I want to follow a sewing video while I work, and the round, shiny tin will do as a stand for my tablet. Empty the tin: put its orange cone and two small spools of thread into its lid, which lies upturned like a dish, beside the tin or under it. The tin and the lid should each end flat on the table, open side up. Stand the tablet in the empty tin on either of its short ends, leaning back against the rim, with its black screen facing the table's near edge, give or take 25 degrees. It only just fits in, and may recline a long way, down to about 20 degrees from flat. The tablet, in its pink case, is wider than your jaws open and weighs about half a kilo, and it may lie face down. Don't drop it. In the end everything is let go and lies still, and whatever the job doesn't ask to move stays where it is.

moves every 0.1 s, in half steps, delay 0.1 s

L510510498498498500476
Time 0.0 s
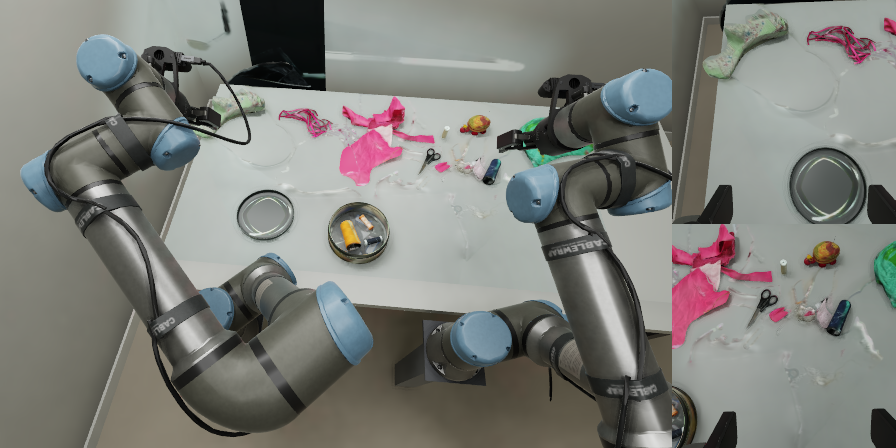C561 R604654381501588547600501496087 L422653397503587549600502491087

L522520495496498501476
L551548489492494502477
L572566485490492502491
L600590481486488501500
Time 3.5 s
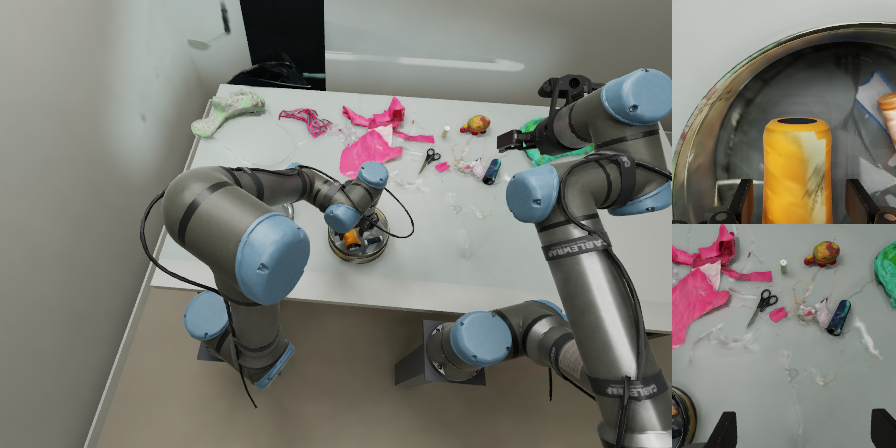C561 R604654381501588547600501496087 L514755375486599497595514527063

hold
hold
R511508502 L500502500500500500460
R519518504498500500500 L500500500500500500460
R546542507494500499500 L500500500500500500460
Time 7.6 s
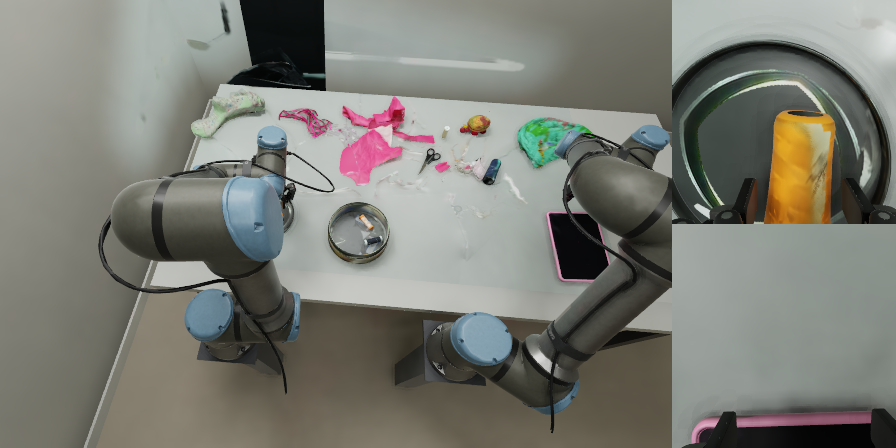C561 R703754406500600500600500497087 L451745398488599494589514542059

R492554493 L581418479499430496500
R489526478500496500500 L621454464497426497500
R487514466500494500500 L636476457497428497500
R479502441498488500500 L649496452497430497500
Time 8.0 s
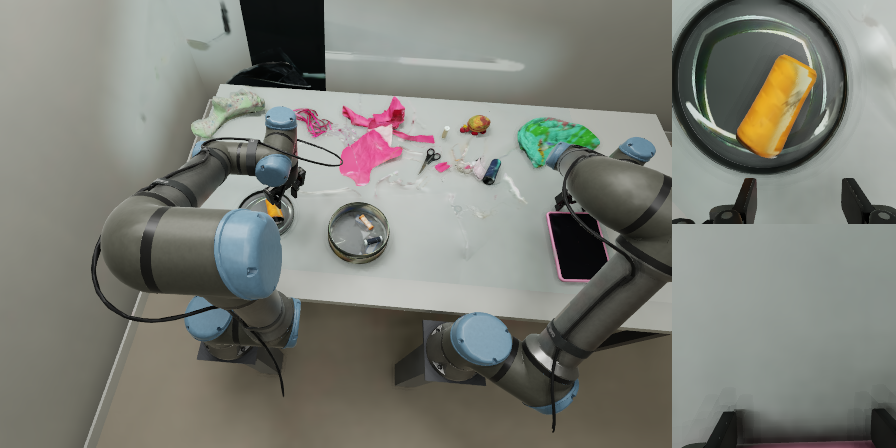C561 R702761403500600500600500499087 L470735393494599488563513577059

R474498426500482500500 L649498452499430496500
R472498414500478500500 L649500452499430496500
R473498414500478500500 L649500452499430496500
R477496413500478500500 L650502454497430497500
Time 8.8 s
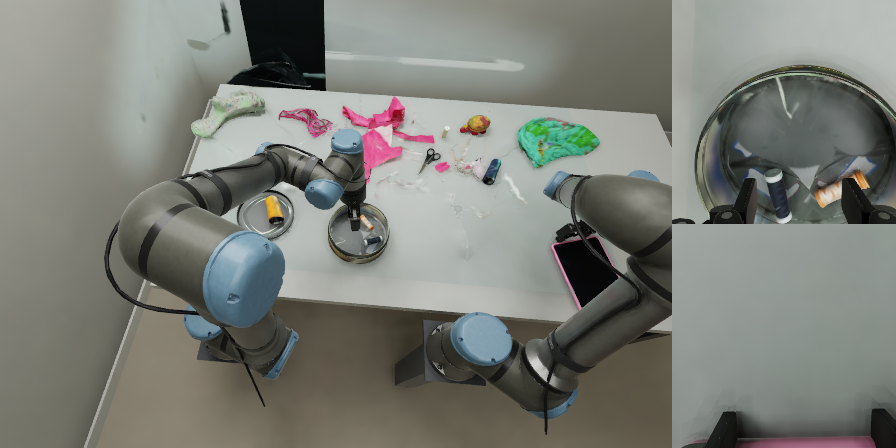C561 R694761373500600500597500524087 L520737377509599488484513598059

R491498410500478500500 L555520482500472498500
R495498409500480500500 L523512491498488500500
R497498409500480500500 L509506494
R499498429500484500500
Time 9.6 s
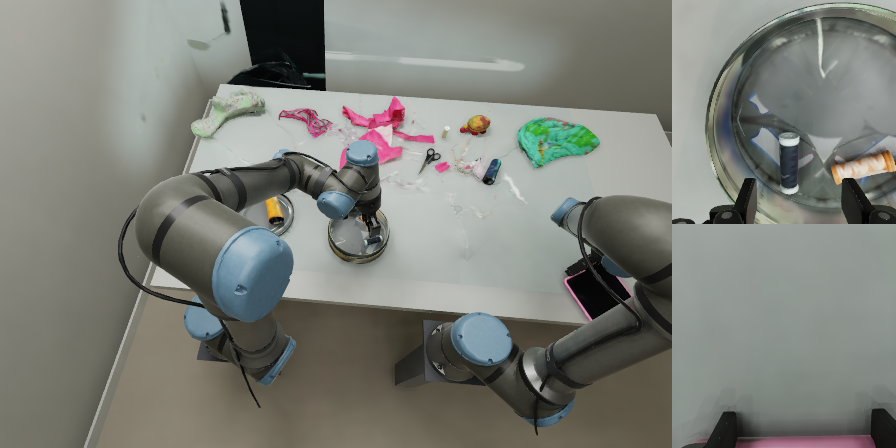C561 R693761351500600500591500542087 L527740375511599489472514595059

hold
L499510496500500500470
L499518494500498500470
L502544489500496500470
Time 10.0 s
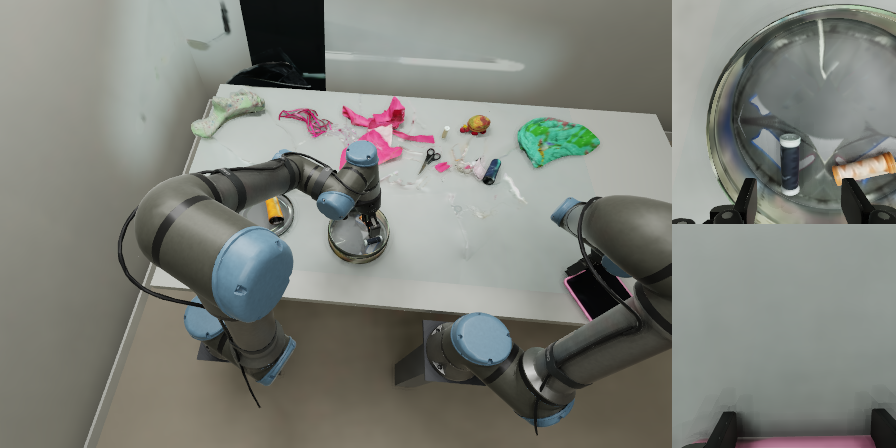C561 R693761351500600500591500542087 L527741374512599489472514595044

L503564487500496500485
L505574487
L506568491
L507550494
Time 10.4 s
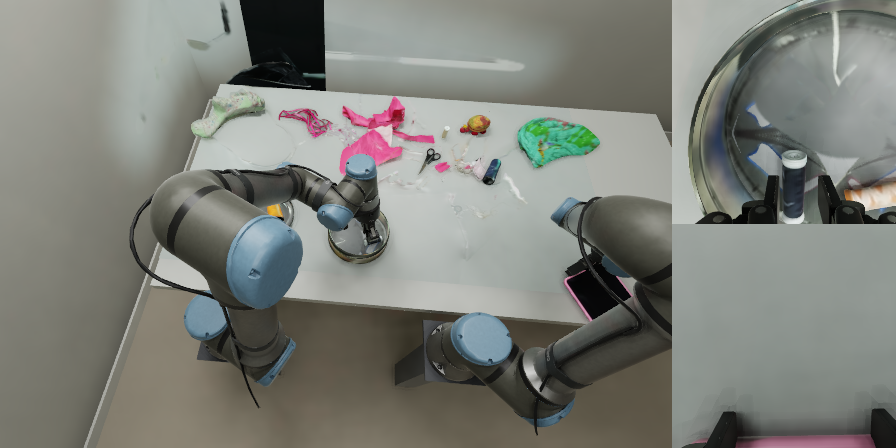C561 R693761351500600500591500542087 L528752372512599489470514595029

L505536495
L503516497
L502508498
hold
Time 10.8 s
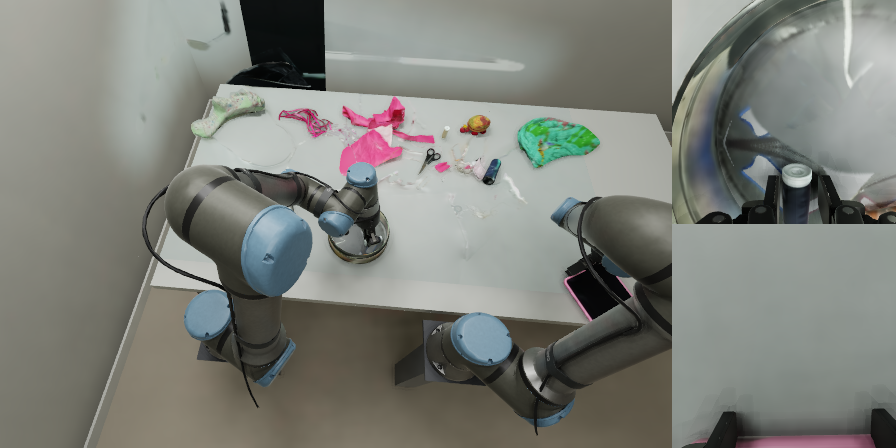C561 R693761351500600500591500542087 L528756372512599489470514595029

hold
R498488500500500500470 L500500500500500500471
R498476502500500500470 L500500502500500500471
R500458498503504503471 L500498502500500500471
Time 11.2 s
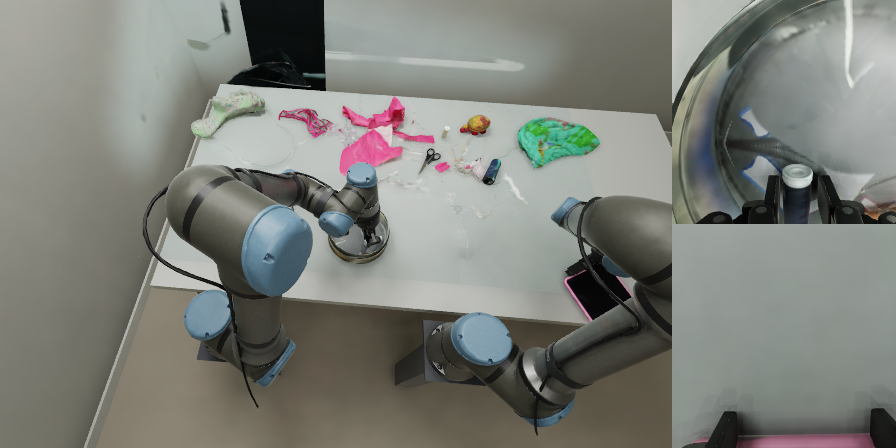C561 R693759351500600500591501542070 L528756372512599489470514594018

R503452497504510507488 L500498502500500500481
R508436478508526519500 L498486502500500500481
R513426465510540527500 L497474503500500500481
R522420440516552536500 L491438508
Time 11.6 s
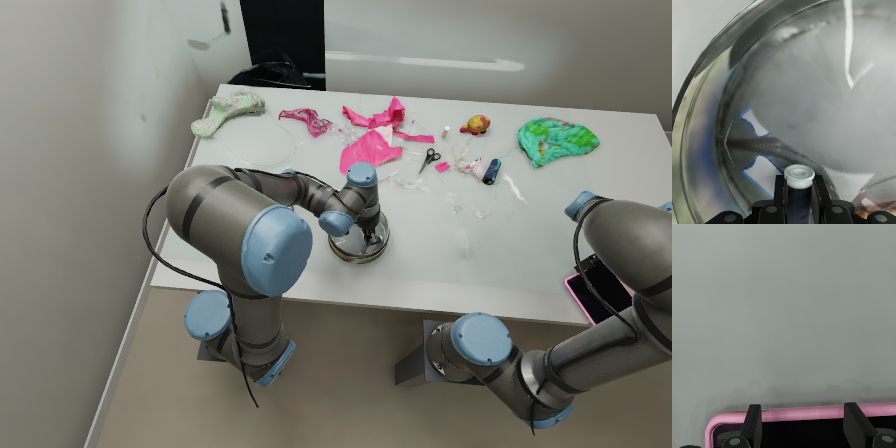C561 R694749348490599504595508530057 L528755372511599489470514594018

R526422431516558537500 L488412513
R531438416519560541500 L472392520
R532450411517560541500 L456396522
R538474400517560541500 L416430530
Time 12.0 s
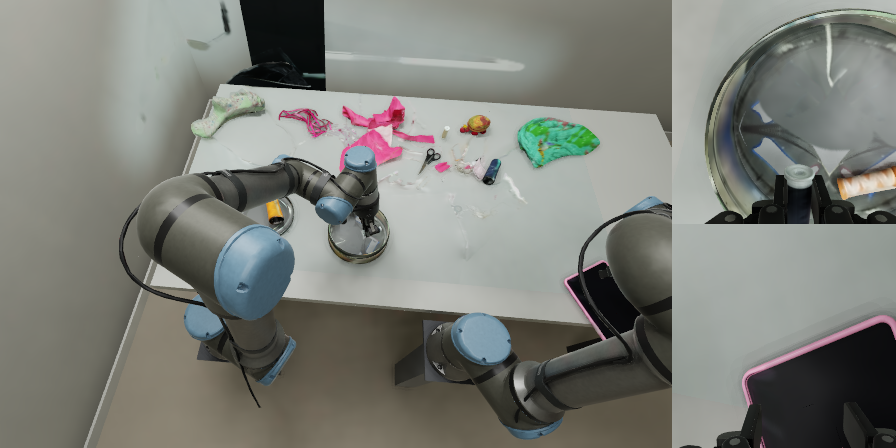C561 R698737334471593522595531497057 L524739374511599489470514594018

R541486393517560541500 L391462535
R543496387517560541500 L366494541
R545498384517560541500 L361502540
R544506388517560541500 L357508541
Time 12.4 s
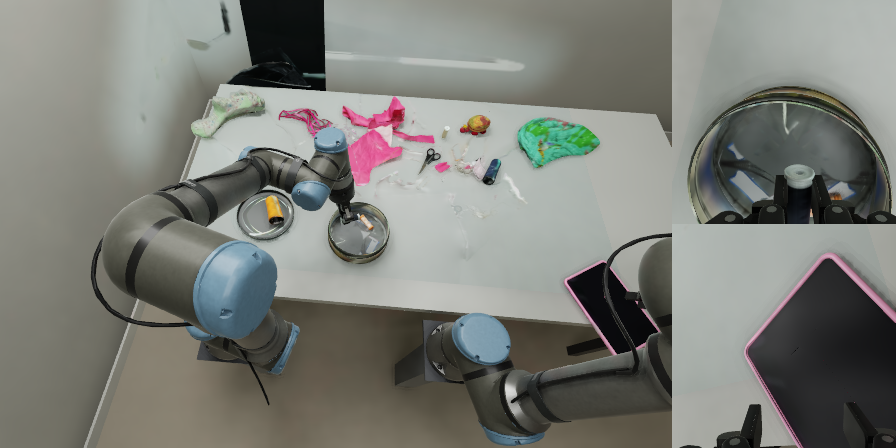C561 R706734314460581544577555469057 L502734381512599489470514594018

R542514391517560541500 L357508539500502500490
R538532402517560543500 L357508539
R536546409517560543500 L355508539
R528558429516554537500 L355508541
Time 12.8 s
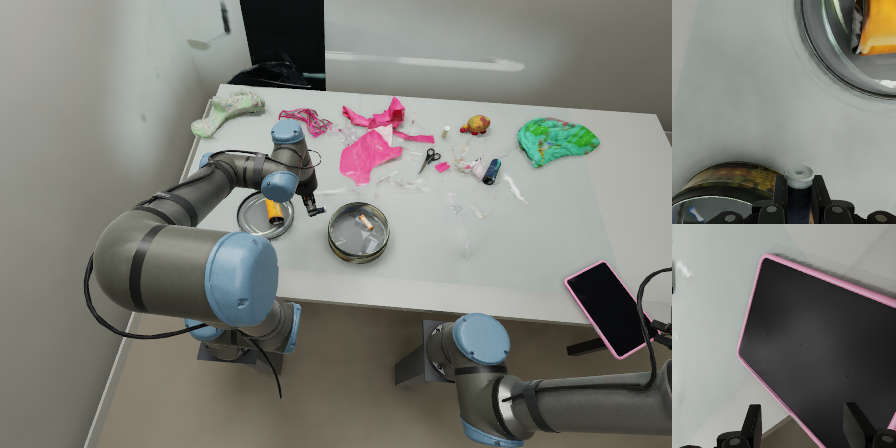C561 R713739296462564567545576453057 L477736388512599489471514595018

R524562442513548532500 L357508539
R515550466509534523500 L357510539
R511538477506524517500 L357510539500502500490
R504518491504510507500 L359514538
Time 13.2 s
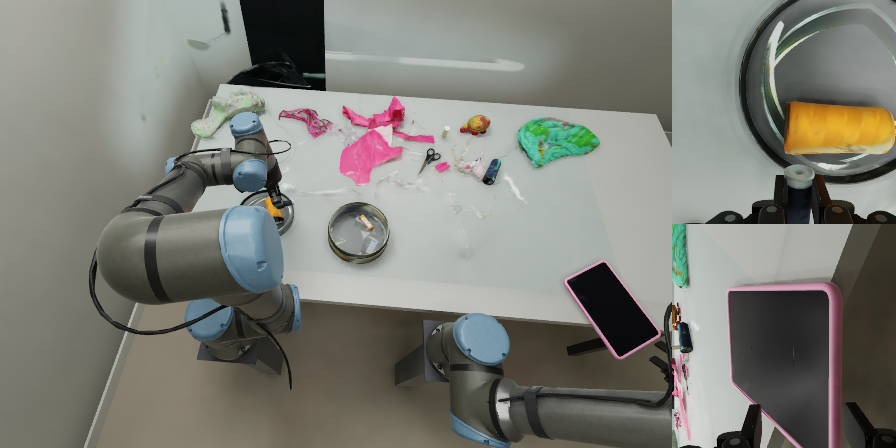C561 R716747289470554579520584450057 L451738396512599489471514595018

R501512494501504504500 L361514538
L387540528
L414562520
L460580504
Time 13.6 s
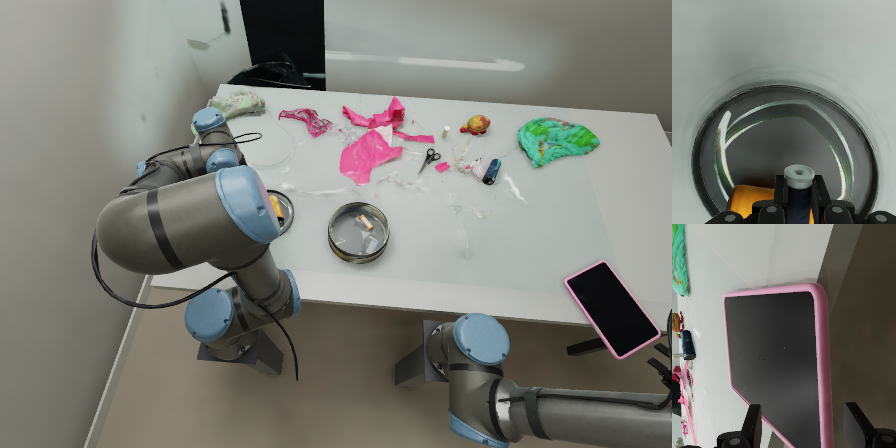C561 R716748288470553579518585450057 L430744401512599489472514595018

L483580495
L501560494
L499542496
L500518498
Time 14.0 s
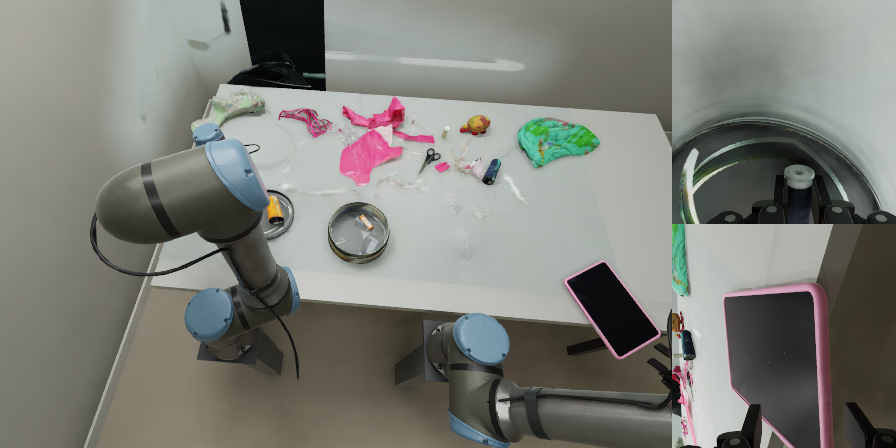C561 R716749288470553579518585450057 L428755401512599489472514595018

L500510498
hold
hold
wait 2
L500500498500502500514
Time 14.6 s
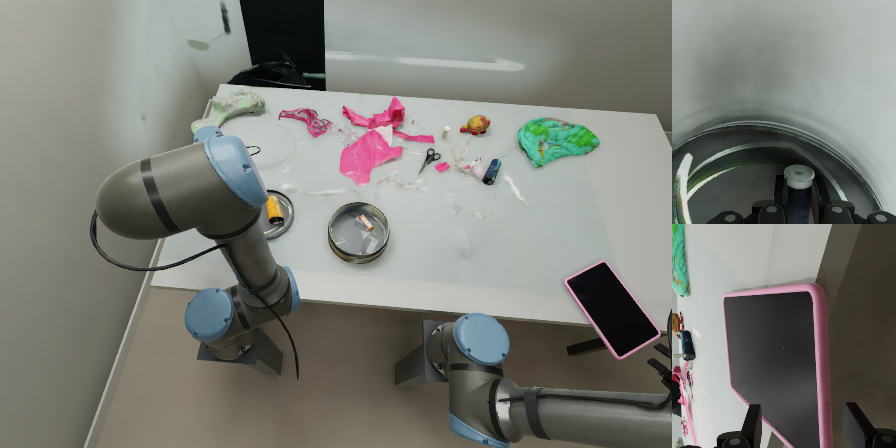C561 R716749288470553579518585450057 L428756401512599489472514595018

L500498500500502500513
L498486500500504500513
L498472502502506500508
L497434507506518501500
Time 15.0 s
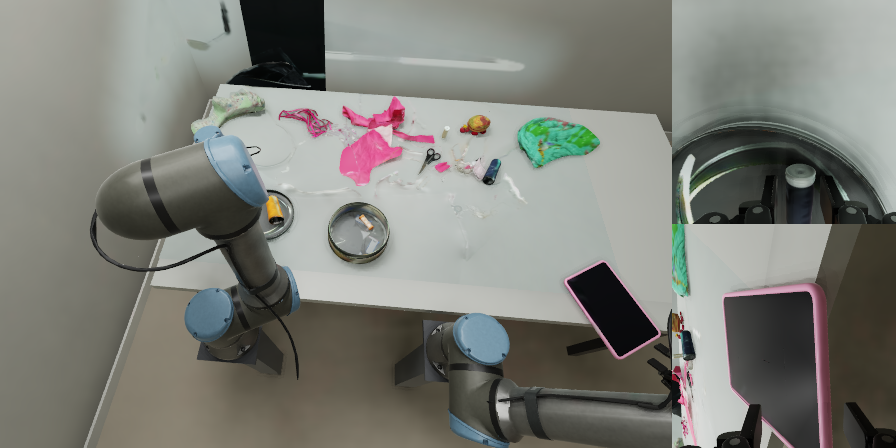C561 R716749288470553579518585450057 L428754401512599489474514596031

L498408509511528502500
L523396503513538501500
L551408497515544503500
L598440487515546503500
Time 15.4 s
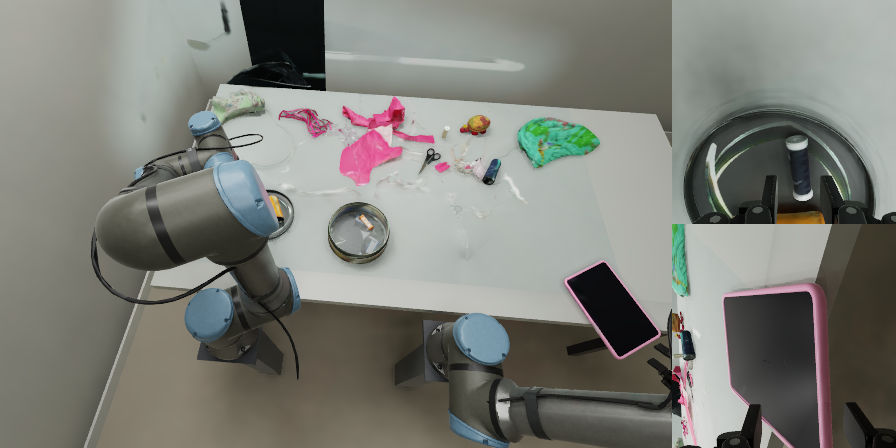C561 R716749288470553579518585450057 L432739401509599493494508600031

L623466482517546503500
L646492475515544501500
L648496475515544501500
L650498474513544501500
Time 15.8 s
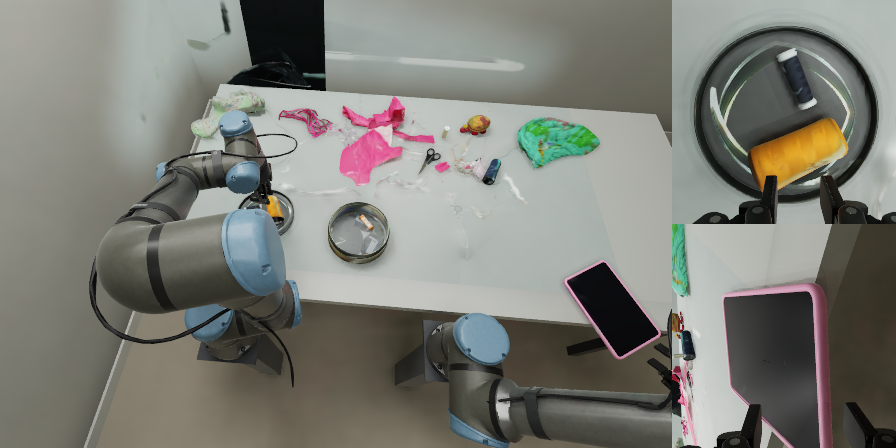C561 R716749288470553579518585450057 L455735397507600500522498598031

L650498472515544501500
L650498472515544501500
L650500472515544503500
L650500472513544503500
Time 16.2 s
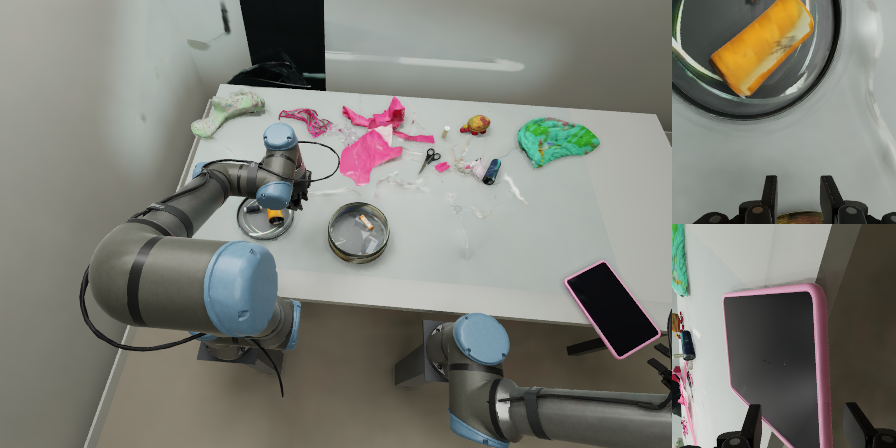C561 R716749288470553579518585450057 L482735392507600507548490587031

L650498476515544503500
L650504476515544501500
L650510476515544501500
L634520478513540501500
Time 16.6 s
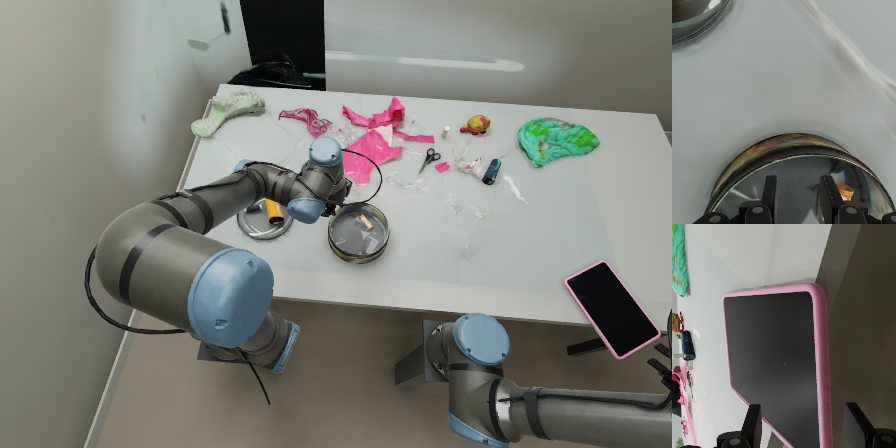C561 R716749288470553579518585450057 L509735388508599514569484570031

L619524481511536502500
L580522489508524500500
L556516494506516501500
L522508499502506500500
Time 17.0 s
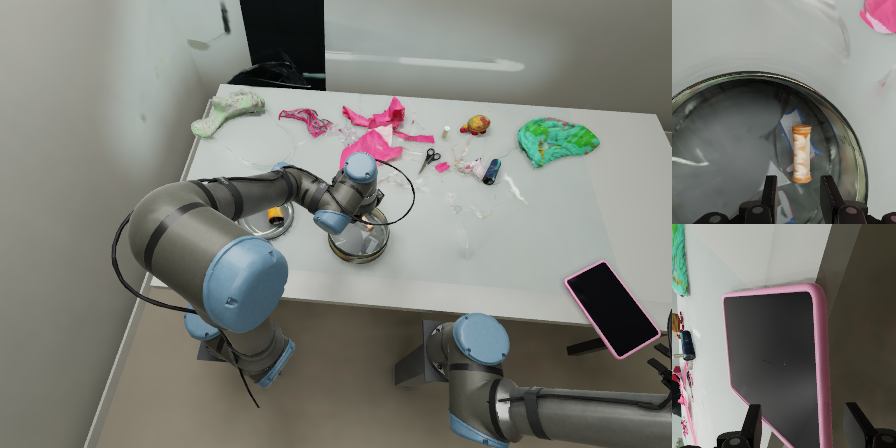C561 R716749288470553579518585450057 L525739385510598518580481556031

L512502499
hold
hold
hold
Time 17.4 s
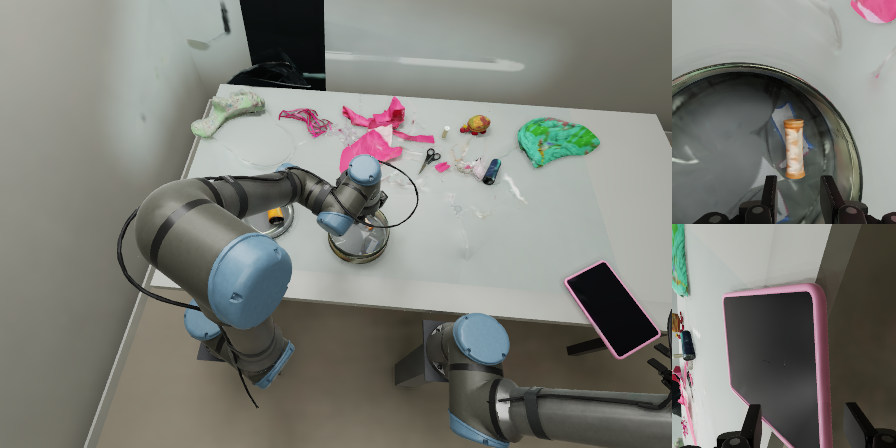C561 R716749288470553579518585450057 L527740385511598518581481555031

R500506502509500502500 L501506504499500496500
R501510506516500507500 L499516506498500492500
R502528512535502513500 L501544512495500487500
R504538518549502518500 L501566514493500485500
R501542522555502519500 L505574513494500489500
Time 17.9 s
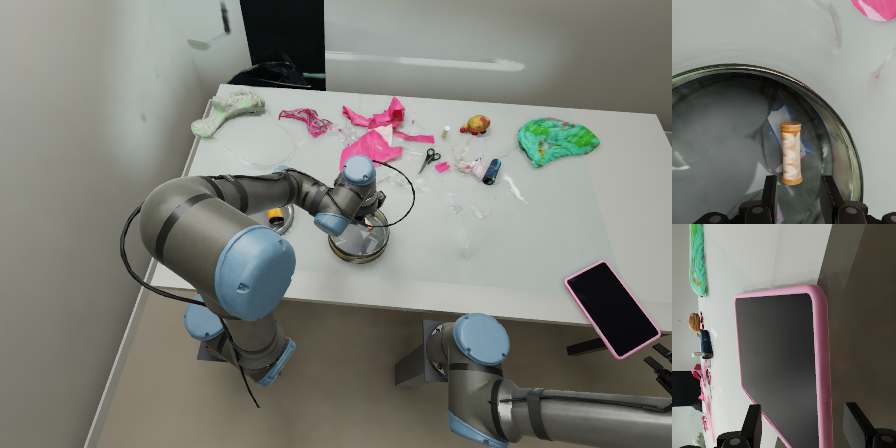C561 R716753290468535588511593466057 L527746387517597515580477556031

R498530527548500516500 L508566510
R491518535544500515500 L509548504
R488512541542500516500 L507536503
R487506546526498509500 L502516500
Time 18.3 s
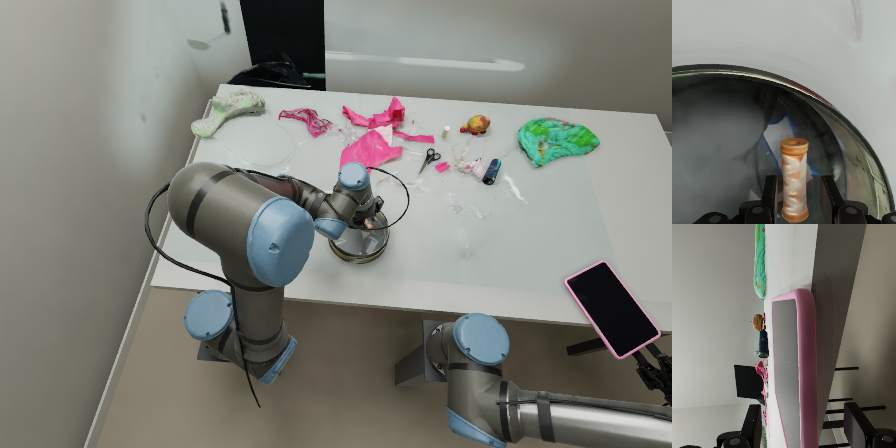C561 R715757295466505594501600495057 L528755389519597514579476556031

R486504542511498504500 L500508498
R491500526
R497498513
R499496504
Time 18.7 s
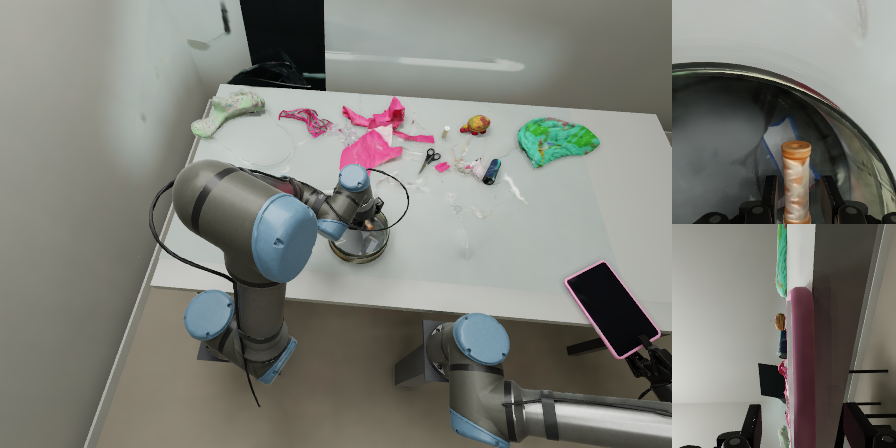C561 R714758300466499594499600500057 L528756389519597514579476556031

R499496504
R499496504
R501496504
R498498502
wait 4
R500500500500500500460 L500500500500500500468
R500500502500500500460 L500500500500500500468
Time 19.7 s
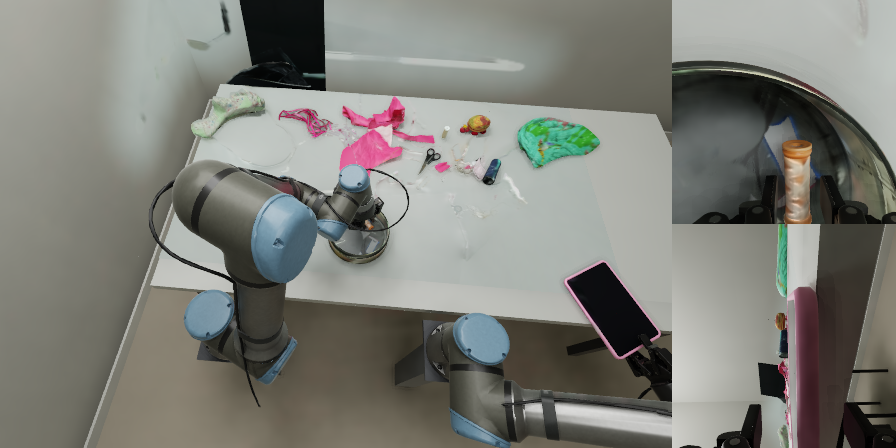C561 R714757300466500594499600500057 L528756389519597514579476556031

R500500502500500500460 L500498500500500500468
R500500502500500500460 L500498500500500500483
R500500502500502500475 L498484498500500500484
R500500502500502500483 L495472495500500500484
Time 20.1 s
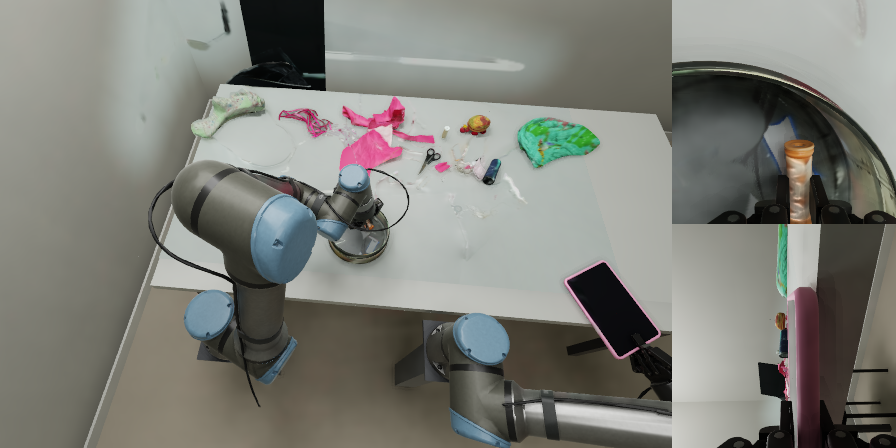C561 R714757300466500594499600500013 L528756388519597514579476556016

R498488502498500500486 L486434491500490500490
R498478502498500498486 L479406488500480500490
R494448509493500497486 L454392487500462500490
R491428516493500497490 L436400489500452500490
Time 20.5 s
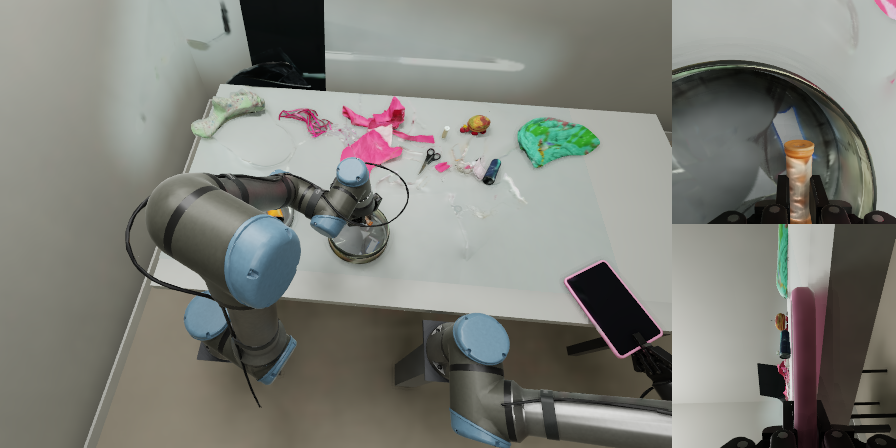C561 R713754301466501594500600499013 L525741386518597516573476564016

R470406543489484496490 L394440494500444500490
R453402565487466495490 L368474495500444500490
R425406591484450491490 L344504498500446500490
R416414597486448491490 L345508500500446500490
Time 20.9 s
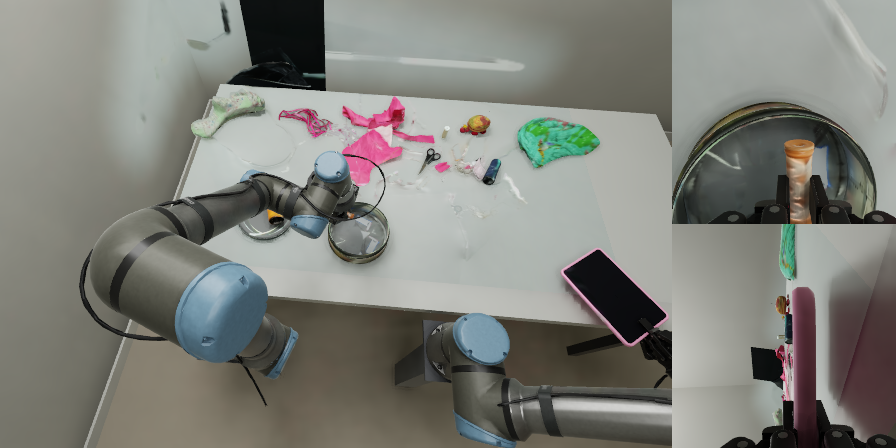C561 R706737311451510587505599491013 L503734385511597521547476585016

R403424602488448490490 L343512501500446500490
R401426601487448488490 L343512501500444500490
R396430598487448486490 L342512499500446500490
R393432594487448486490 L342512497500446500490
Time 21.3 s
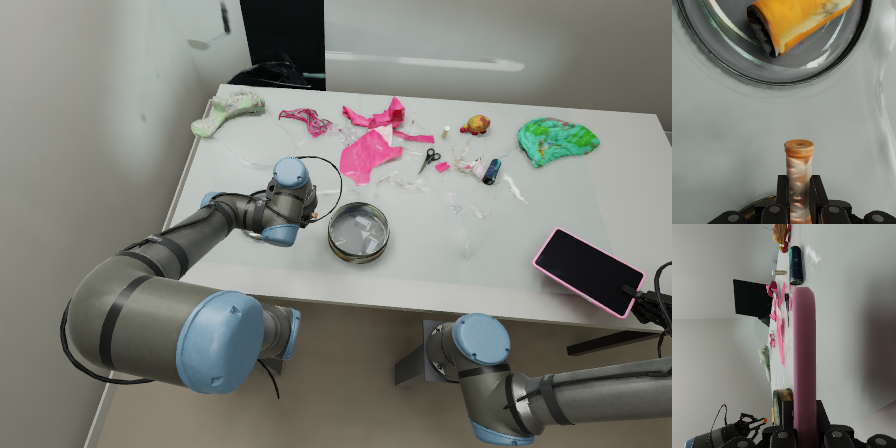C561 R688723329427521565516598487013 L475736385503597524515476596016

R388436591489448486490 L342512497500446500490
R386438590491448486490 L342514499500444500490
R382440588492450483490 L360538507500450500490
R379442587492450483490 L380564513500458500490
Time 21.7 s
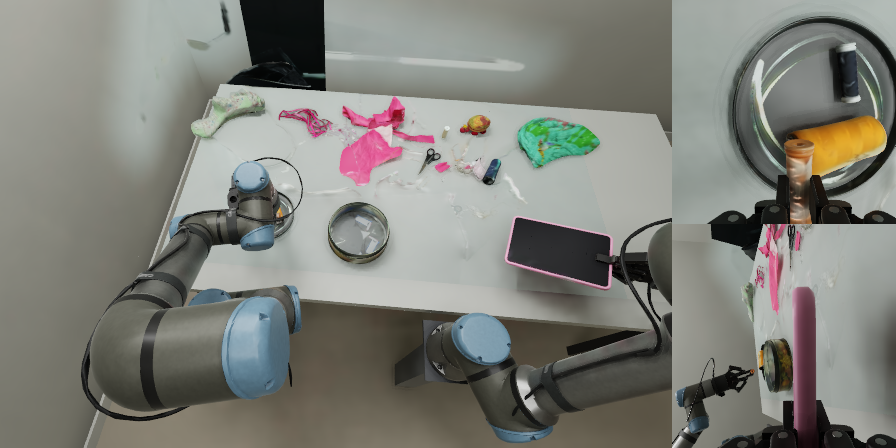C561 R668712345413532537529595488013 L447739385495597524483476595016

R377446583494452483490 L426582520500476500490
R376448581496450482490 L457584519500490500490
R373452576498452482490 L488566513
R371454576498450482490 L495548505
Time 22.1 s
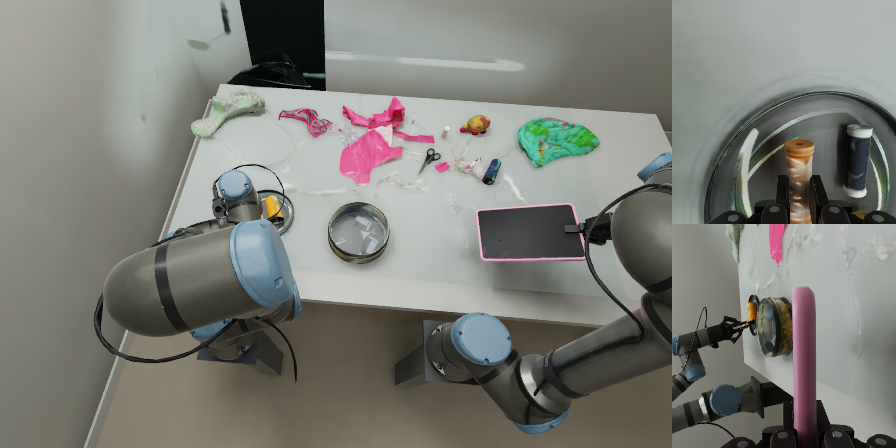C561 R646702360410542508542591497013 L437753388493597524473475593016

R368458573500452482490 L500520502
R366460573500450482490 L500510500
R365462569504452481490
R365466567504450481490
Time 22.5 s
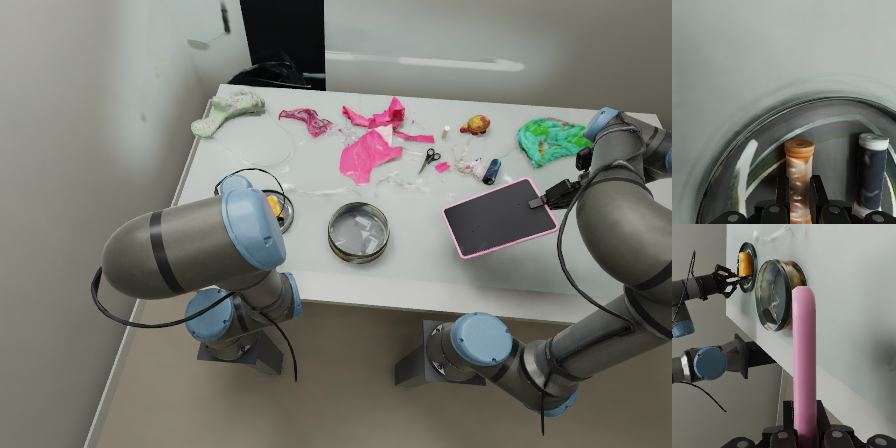C561 R622695373417552481551585511013 L437756388493597524473475593016

R363468566506452482490
R361470566508450482490
R358474561508450482490
R358476561510450481490
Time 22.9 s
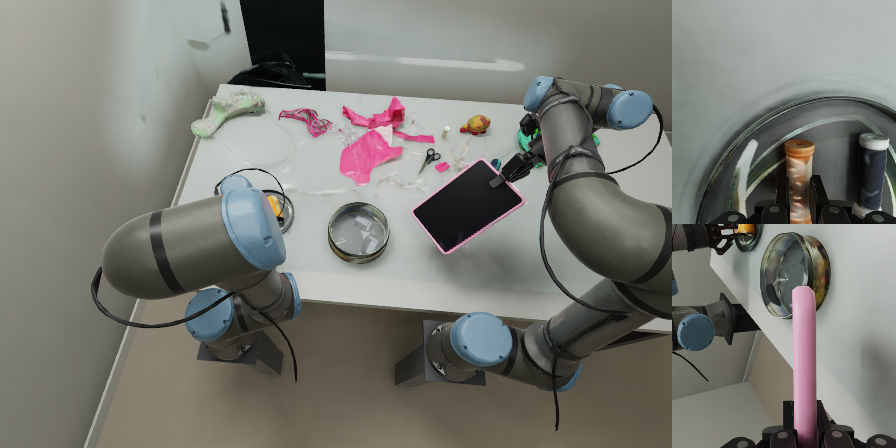C561 R597690384433563460554578532013 L437756388493597523473475593016

R356482555511450483490
R354486555513448485490
R353492550516448486490
R351494550517448486490
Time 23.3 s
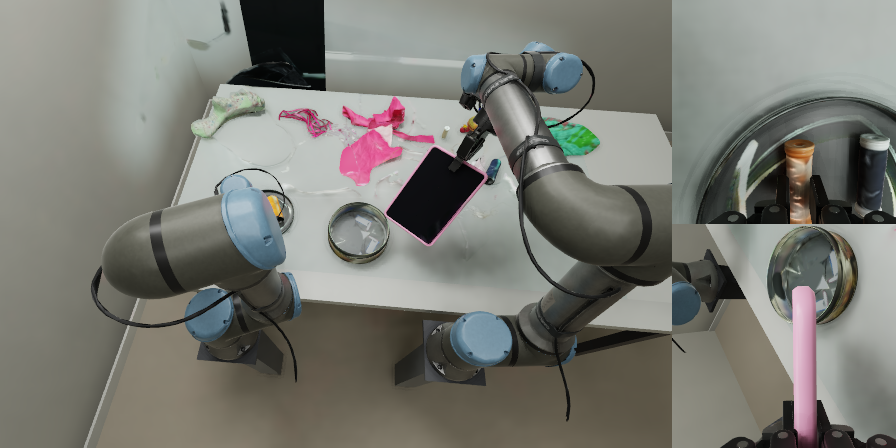C561 R571687394455572448547569555013 L437756388493597523473476593016

R350500544518448488490
R348504543518446488490
R352512535519446492490
R354516533521446493490
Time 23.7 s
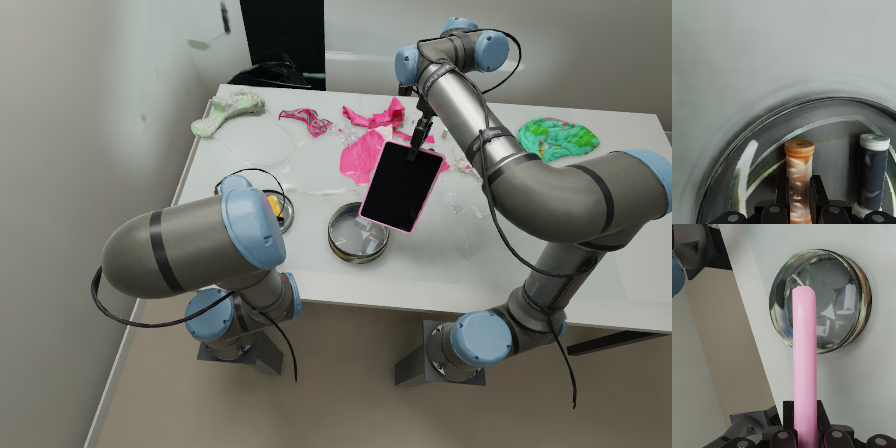C561 R545687402478581446530559575013 L437756388493597523473476593016

R374516525518452496490
R394516520516460497490
R433512512510474498490
R453510508508484498490
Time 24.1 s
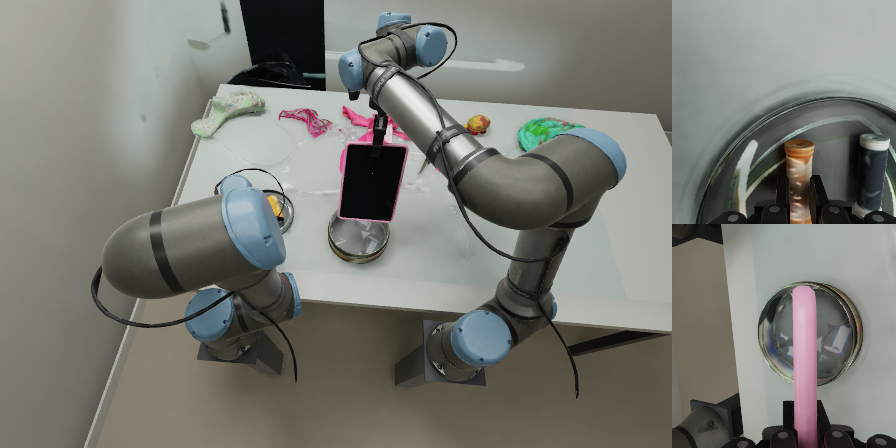C561 R525690405494587451510550586013 L437756388493597523473476593016

R480504504502494500490
R488502502
hold
hold
